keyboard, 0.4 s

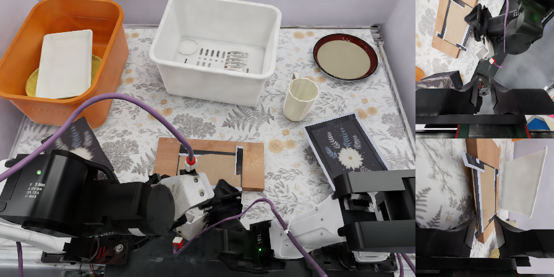R 19 726 254, -43 41 80, 8 -87 49, 40. L -95 552 137, 43 87 24, 41 5 -91, 25. Camera 775, -1 88 48, 100 1 0

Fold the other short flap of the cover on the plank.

R> d3 f2 w4 e1 x1 L> a8 r31 s46 k1 e9 l5
